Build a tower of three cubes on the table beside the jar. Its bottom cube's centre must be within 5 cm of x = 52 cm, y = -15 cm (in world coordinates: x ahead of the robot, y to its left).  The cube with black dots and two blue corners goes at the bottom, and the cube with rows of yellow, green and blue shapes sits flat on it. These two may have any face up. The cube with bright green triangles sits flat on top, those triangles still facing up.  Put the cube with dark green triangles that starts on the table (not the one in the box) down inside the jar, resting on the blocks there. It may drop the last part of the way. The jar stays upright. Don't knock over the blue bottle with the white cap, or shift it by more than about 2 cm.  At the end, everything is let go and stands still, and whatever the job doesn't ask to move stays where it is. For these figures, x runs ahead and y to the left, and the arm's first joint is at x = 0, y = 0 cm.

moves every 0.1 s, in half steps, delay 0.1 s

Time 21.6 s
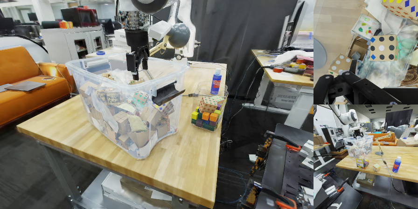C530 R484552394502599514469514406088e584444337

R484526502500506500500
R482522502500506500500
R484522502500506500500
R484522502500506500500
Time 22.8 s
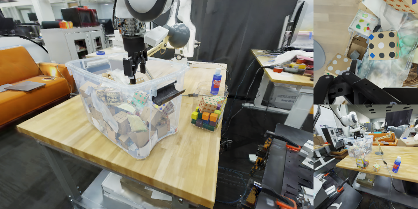C530 R481556394502599515467515407088e581447338

R506498497
R506498497
R506498497
R506498497
R506498497
R506498497
R506498497
R506498497
R506498497
R506498497
R506498497
R504522498
R502546498
R498574500
R490594505
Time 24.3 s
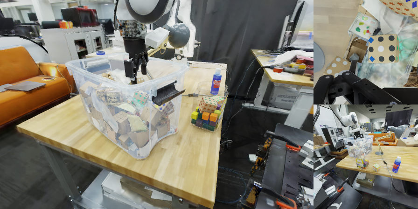C530 R483558393504599514467515407088e580447339

R483584508
R479584510
R479578514
R479566514501500506500
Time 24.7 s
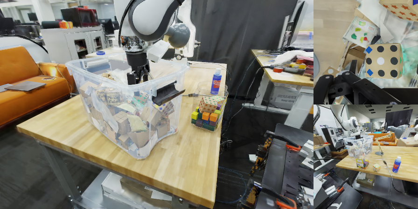C530 R484569393505599514468515406088e578450341

R479556512501500506500
R479540510501500506500
R479526508501502506500
R477516508501502506500
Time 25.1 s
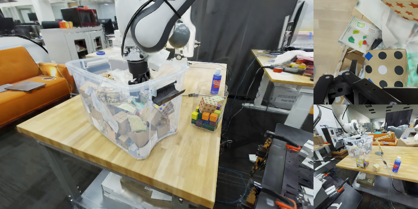C530 R484575394505599514468515406088e576453342

R477512508501502506500
R477512508501502506500
R477512508501502506500
R481512508501502506460
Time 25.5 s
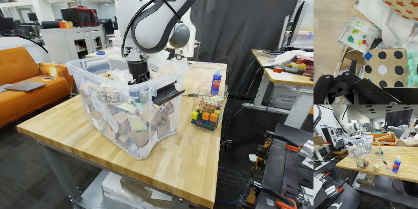C530 R483576394504599514468515406088e576453343

R485510508500500504460
R490508505500500502460
R494502503500500500460
R496502502500500500460
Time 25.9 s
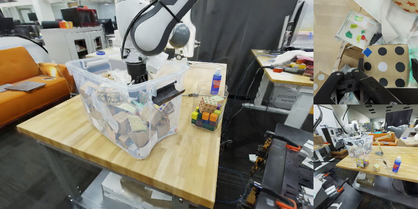C530 R482577395502599514467514406070e575455343

R496502502500500500460
R496502502500500500460
R496502502
R496502502
R498502502
R498502502
R504480502
R512460501
R514432501500504498490
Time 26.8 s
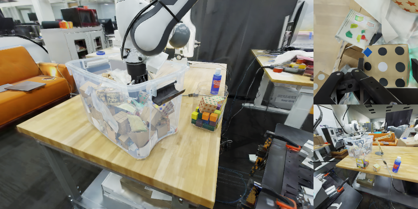C530 R481577395502599514468514406069e575454343

R520408502500508496490
R521372504497518492460
R519342506495526490460
R515322505495532488460
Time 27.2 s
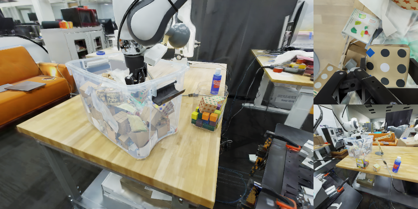C530 R481568396504599515464515408064e576452342

R512318497493536487460
R515326490490538485460
R517332490488540483490
R540356500488544483490
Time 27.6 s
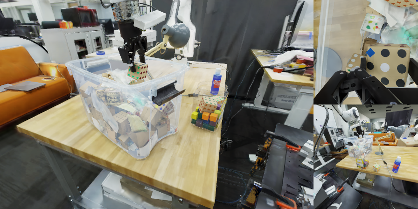C530 R481542400512598514449518416064e578449339

R560374512488548483490
R577418520486544485490
R585454523486540485490
R587478521487536487490
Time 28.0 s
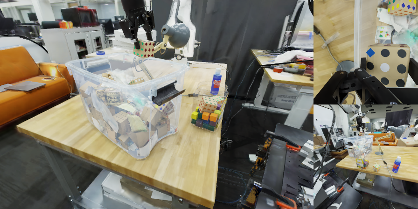C530 R489524404522597509433522429064e578449340

R590498519487532489490
R592508514487528491490
R596512512485526492490
R578510496487520493490
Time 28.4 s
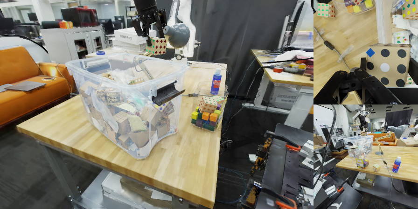C530 R501524412528596504423524441064e580449342

R582510493487520493490
R586510491487520493490
R598512494487522493490
R583504485487518495490
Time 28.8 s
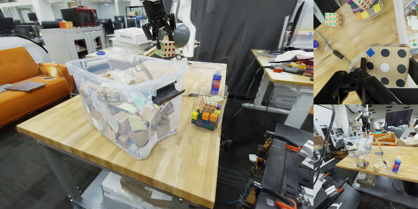C530 R510528417531595500419527448064e582449344

R589504487487518495490
R591504486487520495490
R599508490489522495490
R581504483490518497490
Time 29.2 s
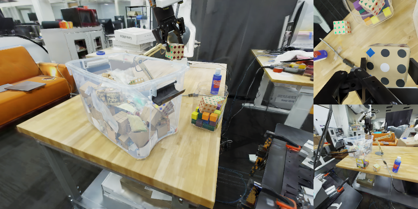C530 R521532422535594496415529455064e584449346

R581512483490520497490
R579520484490524497490
R583530487490526497490
R567524483490520499490
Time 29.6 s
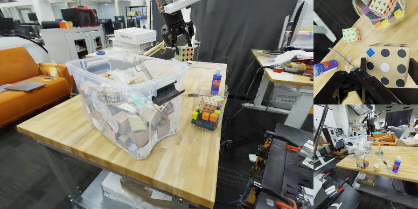C530 R531536426538592491413532464064e587448348

R559536484490522499490
R551550487490524499490
R551566489492528499490
R539554488492522501490
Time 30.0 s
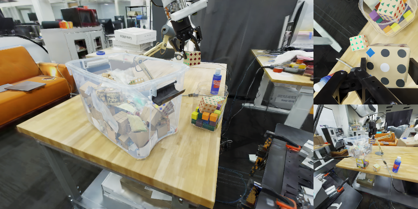C530 R541541428540590485410535473064e588449350

R531564487492522501490
R525570485492524499490
R522580484492528499490
R516564482492522501490
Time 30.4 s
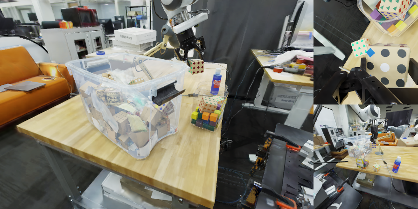C530 R546552429541589480409538483064e587452354

R510568483492522501490
R504570481492522501490
R500580480492524499490
R496562482492520501490
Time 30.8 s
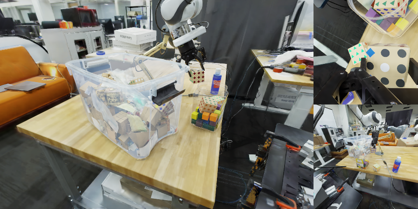C530 R548564429542587475409541491063e585457357

R494566485492520501490
R493570489492522501490
R493578489492526501490
R493560491492522501490
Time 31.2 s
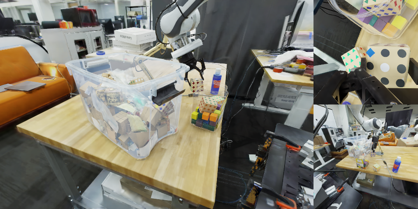C530 R549575428542586471410544499063e583463361

R491560491492520501490
R489554491494520503490
R489550489494518503490
R491544489494518503490
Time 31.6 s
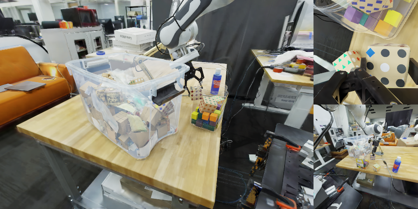C530 R549586428542584467412546506063e580471365

R491536489492516503490
R491522491492514505490
R491514491492512505490
R491510491492510505490
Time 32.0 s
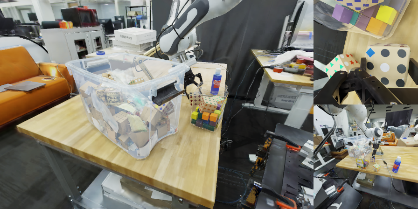C530 R549593428542584465413548511063e579476367

R491508489492510505490
R493508487492510505490
R492508485492512505490
R494508485492512505490
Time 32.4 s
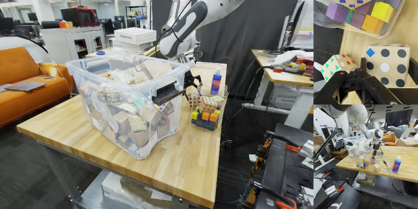C530 R548596429541584464413548513063e579478368

R494502485492510505490
R493498487492508505490
R493492487493506507490
R493490487493506507490
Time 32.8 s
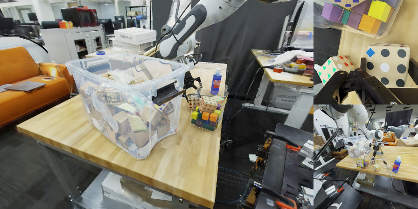C530 R548598429541583463414549514063e578480368

R492488485493506507490
R494488485493506507490
R497488486492504505490
R499488488494502503490
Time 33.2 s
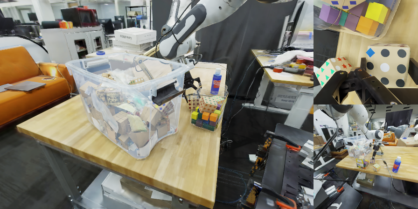C530 R547598428539584462413548516063e579480369

R501488490
R501488490
R501490492
R501492494
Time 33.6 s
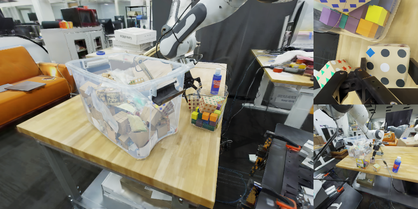C530 R547598428538583460413547516063e579480369

R502494496
R504498498
R504500498
R504502498
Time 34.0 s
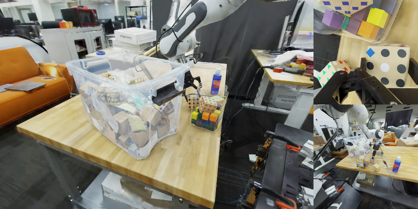C530 R547596427538583460413547515063e579479369

R504502498
R504502498
hold
hold
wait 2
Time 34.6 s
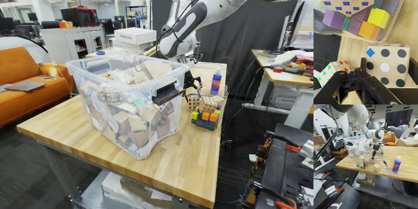C530 R548597427538583459413547515063e579479369

hold
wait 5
R496504500504494504490
R496508498511490507490
R496510496513486507490
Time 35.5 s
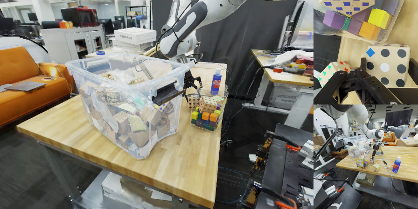C530 R547597427538584460413546515063e579478368

R499510492513484507490
R501514492508488503490
R501518494506492501490
R504524500504494500490
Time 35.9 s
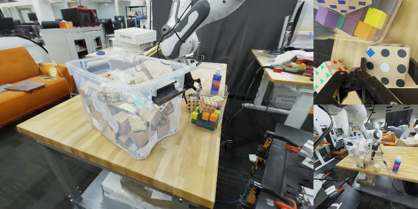C530 R546599425536587465410542512063e580475367

R502528504504496498490
R503522506
R501518506
R501516506
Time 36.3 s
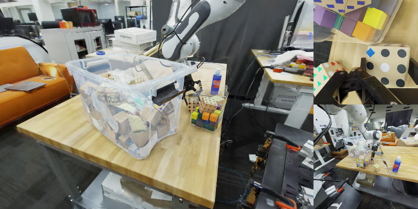C530 R547600425536587466410542512063e580474366

R501516506
R499516506504498498525
R499512506504498498525
R499512506502500500525
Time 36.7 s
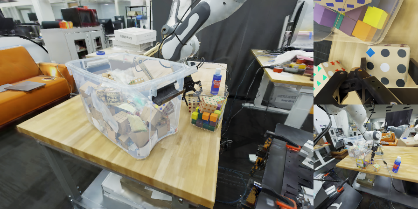C530 R547601425537587467410542511067e579475366

R499508506502500500517
R501502508502500500509
R499496508
R499494506
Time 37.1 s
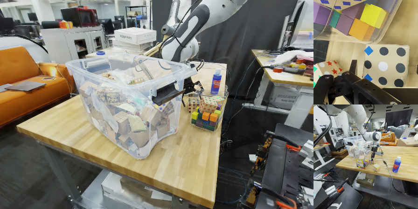C530 R547603425537587468410542510088e579476367

R496494504
R498494502
R498496500
hold
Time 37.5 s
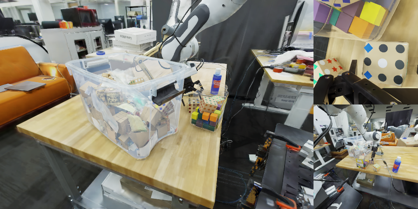C530 R547603426537587468410542511088e579476367

hold
R491474507
R481448514
R480402516498496500500
R481366514496490500500
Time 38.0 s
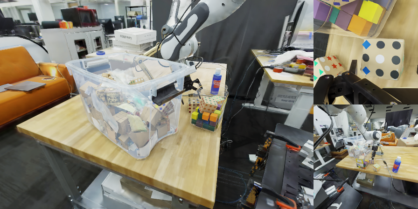C530 R545600428537588469410542511088e579475366

R490338505496484502500
R498324496494478503500
R505320489492474505500
R508322485492472505500
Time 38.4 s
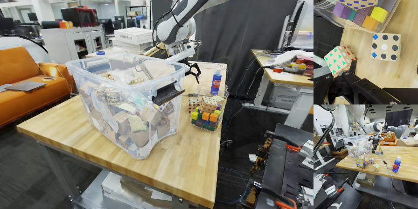C530 R542579431538588472409541505088e581468363

R510328481492472505500
R510332479490470505500
R497338468490468505500
R484342461490466505500
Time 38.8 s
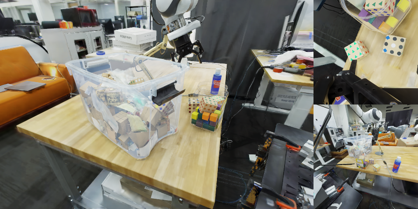C530 R542554431539589476408539493088e584458357

R456362440493464507488
R434382423493462507488
R427422415492464505491
R429456417492468503500
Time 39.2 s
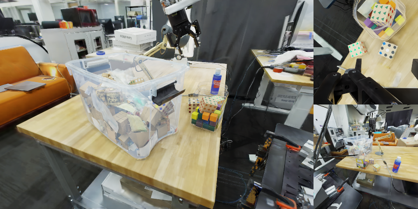C530 R534533423539590481409535479075e586451351

R436480424492474501500
R458492446494480501500
R461496450494482501500
R456500448494482501500
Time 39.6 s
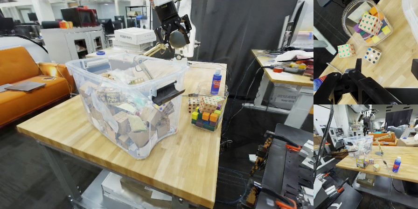C530 R523530413540590484411533468075e583449346

R447502439494482503500
R454504448494484501500
R450508447496484502500
R446510445496484502500
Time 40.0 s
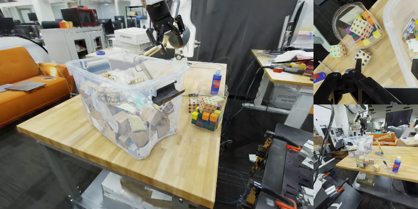C530 R515530404540591486414532461075e581450344

R438514442496484502500
R447514453496486502500
R445524454498486502500
R443534454498484504500
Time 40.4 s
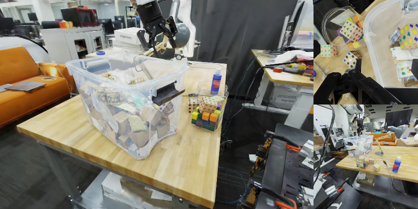C530 R507531396540591488417531454075e578450341

R438542448499482506500
R447536459498486504500
R460550460498484504500
R470564461499482506500
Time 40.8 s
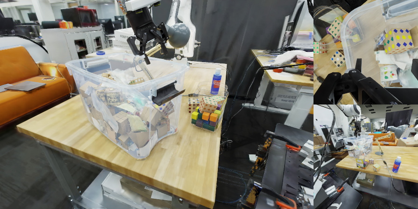C530 R500536388540591490420529447075e575452340

R473578457499480506500
R486566463498482504500
R499568470496482504500
R508564477496482504500
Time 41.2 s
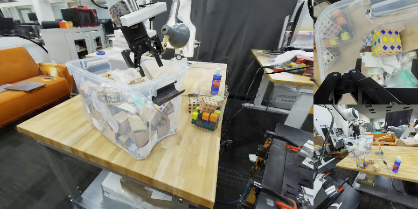C530 R495546382539592492423528442075e574453339

R514562482496484504500
R516558484496484504500
R515548486498486504500
R513532489498488504500
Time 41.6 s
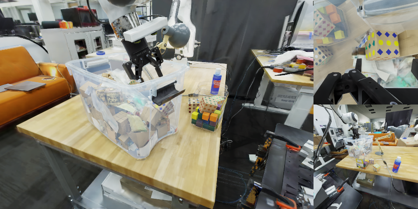C530 R496555380539592494426527438075e573453338

R513524491498490504500
R513520491498490504500
R513518493498490504500
R513516493496490504500
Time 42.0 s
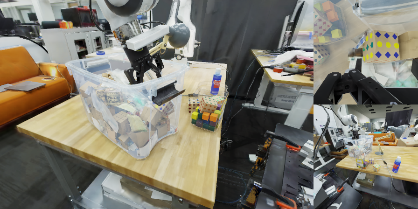C530 R497559379538592495428527436075e573453338

R515516492496492504500
R515516492496492504500
R513512493498492504500
R514506495498492504500
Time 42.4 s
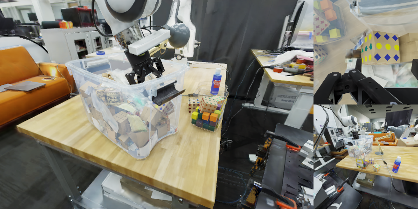C530 R498562378538592495429526435075e573453338

R512500495498494504500
R510496495498494504500
R510494495498494504500
R510494495498494502500
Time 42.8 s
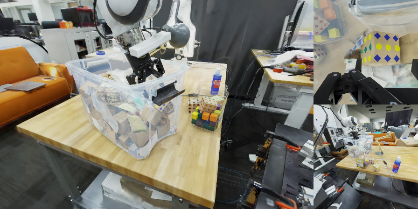C530 R498563378538592496429526434075e574453338

R510494497
R508494497
R506498499
hold
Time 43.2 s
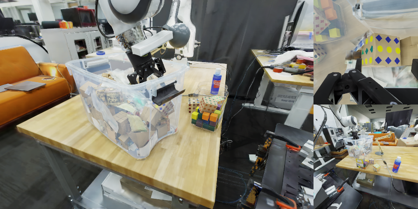C530 R499562378537593496431525432075e575451338

hold
hold
hold
R496500500
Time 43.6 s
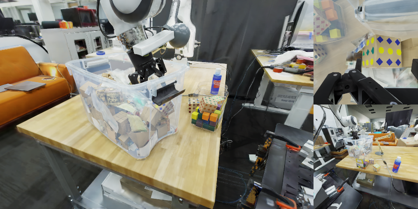C530 R499562377537593496431525432075e575451338

R496500500
R496500500
R496500500
hold
R496500502
hold
hold
R496500502
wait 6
R506524499
R512540499
R514546501
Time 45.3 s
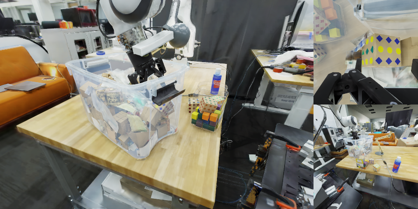C530 R499563378537593496431525432075e575451338

R514546501
R516542500
R514528501
R514520501
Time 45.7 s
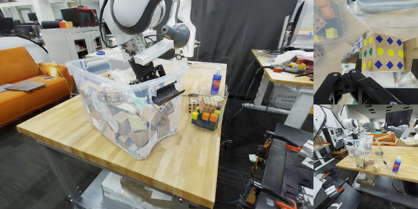C530 R500569378538592495432525431075e573453339

R512514501
R512514499
R514514499
R514516499
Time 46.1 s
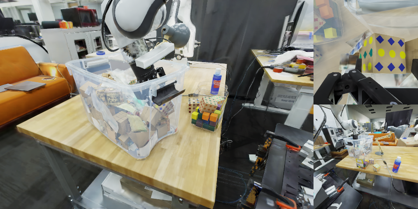C530 R501571378538592495432525431075e573454340

R514518499
R518520500
R520520502
R520520500
